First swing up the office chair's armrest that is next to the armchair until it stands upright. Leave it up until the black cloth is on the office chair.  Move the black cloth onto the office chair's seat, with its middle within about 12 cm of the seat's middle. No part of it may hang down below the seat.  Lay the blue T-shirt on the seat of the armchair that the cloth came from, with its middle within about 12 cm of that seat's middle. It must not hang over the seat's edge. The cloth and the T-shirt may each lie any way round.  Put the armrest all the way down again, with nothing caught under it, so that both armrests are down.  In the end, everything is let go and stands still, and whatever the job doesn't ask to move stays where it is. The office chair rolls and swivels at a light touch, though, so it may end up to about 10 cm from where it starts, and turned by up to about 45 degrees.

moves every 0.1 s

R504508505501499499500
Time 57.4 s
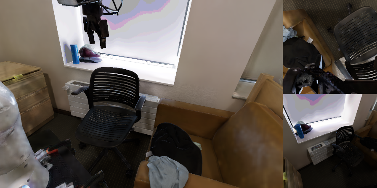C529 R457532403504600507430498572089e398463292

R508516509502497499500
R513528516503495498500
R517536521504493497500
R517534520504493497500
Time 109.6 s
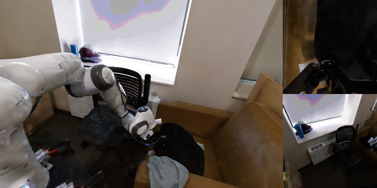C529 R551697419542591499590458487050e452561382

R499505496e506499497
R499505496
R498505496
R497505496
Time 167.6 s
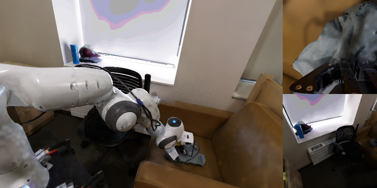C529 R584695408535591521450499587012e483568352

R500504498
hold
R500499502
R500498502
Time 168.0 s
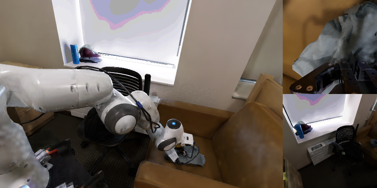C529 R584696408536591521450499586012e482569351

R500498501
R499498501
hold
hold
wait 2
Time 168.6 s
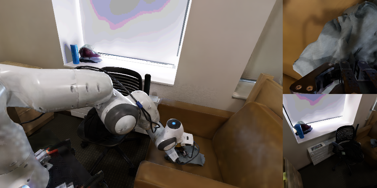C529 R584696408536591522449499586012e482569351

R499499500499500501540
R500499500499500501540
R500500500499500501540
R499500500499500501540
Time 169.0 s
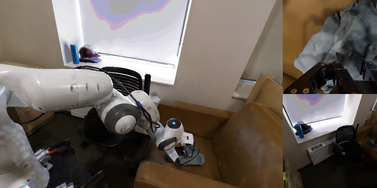C529 R584695408536591522449499586034e482569351

R499501499499500501540
R498502499499500501540
R497492498499500501536
R495481497499500501528
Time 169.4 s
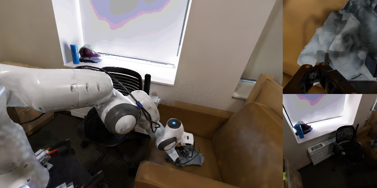C529 R585695408536591522449499586069e483568351

R492464495499500501519
R489448494499500501510
R483433493
R477424491
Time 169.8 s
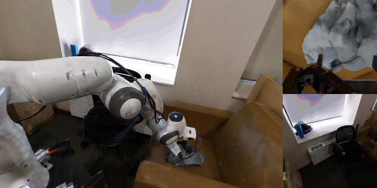C529 R586682409537590522450500586084e486553353

R470419494499498502500
R464418496499497501500
R458421503500496501500
R455424508500495500500
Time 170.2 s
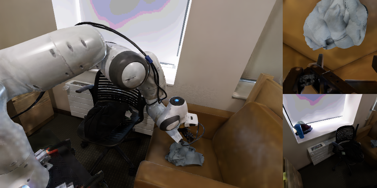C529 R581659412536590523447499585084e485528354

R453429516501494499500
R453432521502493497500
R454436527502493497500
R455440531503493496500
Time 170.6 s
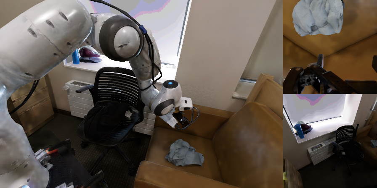C529 R570639422536589528441499580084e479510355

R457442534503493496500
R458442535504493496500
R459444536504493496500
R461445537504493495500
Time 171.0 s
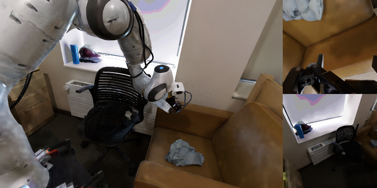C529 R560624433537587534433499575084e472499356

R461448540504493495500
R461451543505493496500
R465459540505494496500
R470467535504495497500e479484505
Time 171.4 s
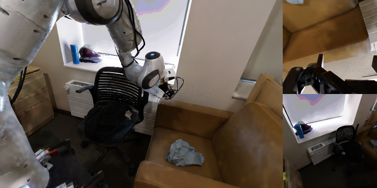C529 R548608450537583541425500567084e463491358

R474473531504496498500
R482482521503498498500
R483484522503497499500
R483484525503496499500
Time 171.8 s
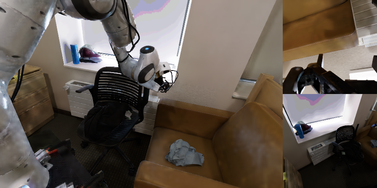C529 R541602459536582545422500562084e459489359

R481482532503495498500
R485484527503496498500
R484485530503495498500
R484487533503495498500
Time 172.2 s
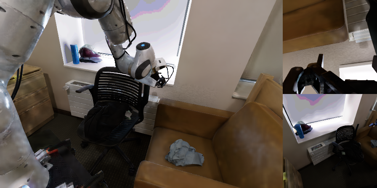C529 R535598467534580549419499558084e457489361

R482487538503494498500
R487490531502495498500
R486493534502494498500
R486496537502493498500
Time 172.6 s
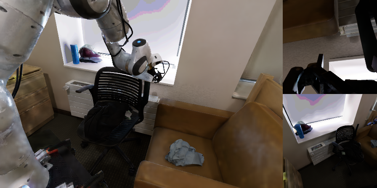C529 R529594476533578553415499553084e455489363

R485498542502492498500
R490501535502494499500
R490502536502494499500
R491503535501494499500
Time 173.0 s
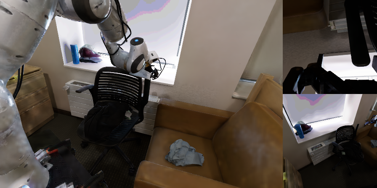C529 R523592486530576557412499547084e455491365

R492503534501494498500
R493503532501495498500
R496504526501496499500
R497504522501497499500
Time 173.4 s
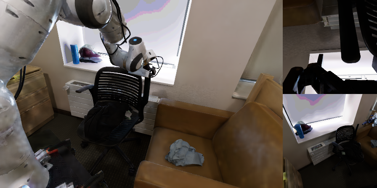C529 R520592493528576559410500543084e455494367

R499504519
R499504517501498499500
R499504516
R499504515500497499500
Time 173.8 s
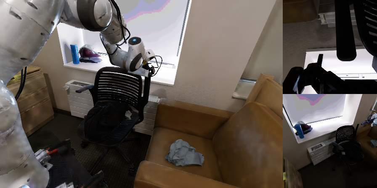C529 R518592497527575561409500541084e455496369

R499504515
R500503515501498500500
R501503513
R502504510
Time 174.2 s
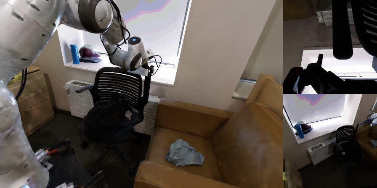C529 R517592499526574561408500539084e455497370

R503505507
R504505506
R504504505
R503503505
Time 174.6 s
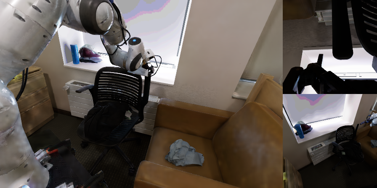C529 R517592500526574562408500539084e455498370

R502502504
R501501502
hold
hold
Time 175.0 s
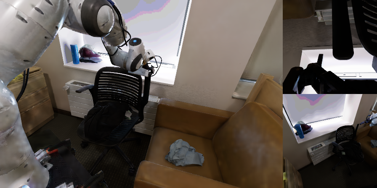C529 R517593501526574562408500539084e455499371

hold
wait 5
R502509506497499501500
R505518513495499502500
R509527522493499502500
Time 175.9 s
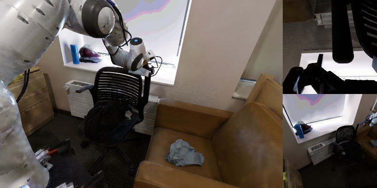C529 R518595501524577559408499538084e456502372

R512534531493499502500
R513538536493499502500
R514539539493499502500
R514535538494500501500
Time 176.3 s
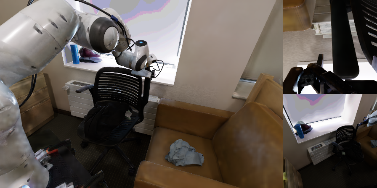C529 R520605507519584551407498537084e458514377

R513529536495500500500
R510522531497500499500
R507516527
R504509521500500497460
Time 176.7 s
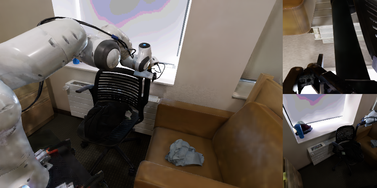C529 R523612513517587547407498537082e458529381

R502505516501500497460
R499502512501500497460
R498500510500500498460
R499500507500500498460
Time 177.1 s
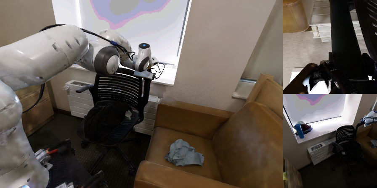C529 R523612515517586548407498536053e458534382

R502502504500501498460
R502502504501501498460
R502502503501501498460
R501502502
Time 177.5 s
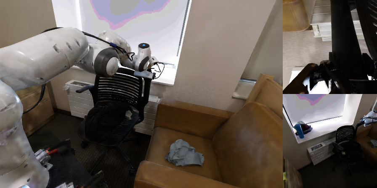C529 R523612516518586547407500536053e457536383

hold
hold
hold
hold
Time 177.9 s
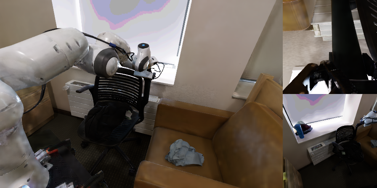C529 R523612517519586547407500536053e457537383

hold
hold
hold
hold
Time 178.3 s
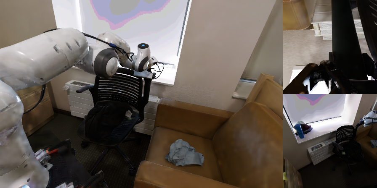C529 R524612517519586548407501536053e457537383

R499501499
R498504493503500500490
R497506488507500498490
R494508481509500497490
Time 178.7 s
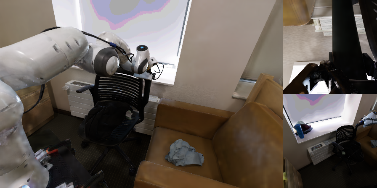C529 R524612518523581554407501537053e457535383

R491509471509499498490
R488511464508498499490
R485512460506497499490
R483513458505495499490
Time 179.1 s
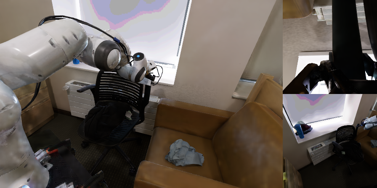C529 R525612515529570566408500540053e459528380

R480514458505494498490
R478516459505493498490
R476517461504493498490
R477517468500493499490
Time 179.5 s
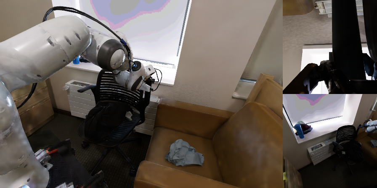C529 R525612508532558575408499540053e464525376

R477518472499492499490
R477518475498492499490
R477518476498492498490
R479517480497492499490
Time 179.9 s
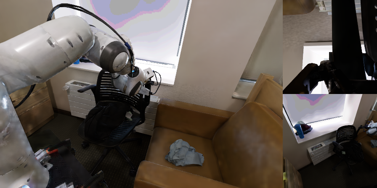C529 R523613503533553578408498539053e468524374

R480517482497492498490
R480516483498492498490
R481516484499493498490
R482515486498493498490
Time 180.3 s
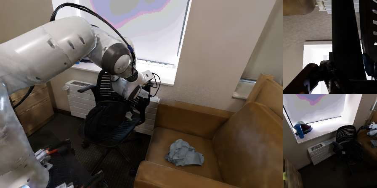C529 R522613499533550580408498539053e470524372

R483514490497493498490
R484513494495493499490
R485512496495493499490
R486512497495493499490
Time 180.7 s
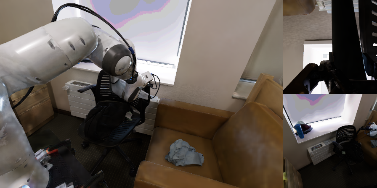C529 R522614498533548581408498538053e471525371

R486512497495493499490
R486512497495494499490
R486512497495494499490
R486512497495494499490
R486512497495494499490
R486512497495494499490
R486512497495494499490
R486512497495494499490
R486512497495494499490
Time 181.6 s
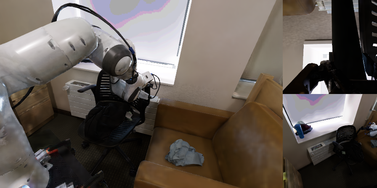C529 R521614498532548582408498538053e471525371

R486512497495494499518
R486512497495494499518
R487506495489494501518
R489496495484495504512
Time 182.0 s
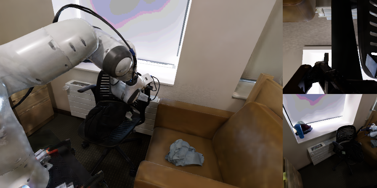C529 R520620495530553579407499536069e471524371

R493476497480496507500
R496461496476498508500
R495453493473499508500
R492451491472499509500
